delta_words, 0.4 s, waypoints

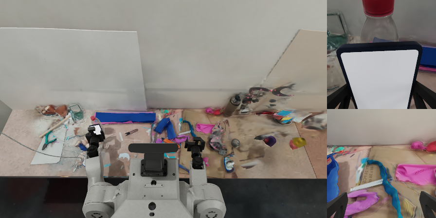R 222 1285 542, 2 35 94, 100 1 -3, 89. L -480 1287 602, -18 41 89, 98 0 19, 75. Camera 1436, 0 85 52, 100 -1 0

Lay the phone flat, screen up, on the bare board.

L right 93 up 8 near 38 tipnear 24 cw 9 tipleft 2 close 41
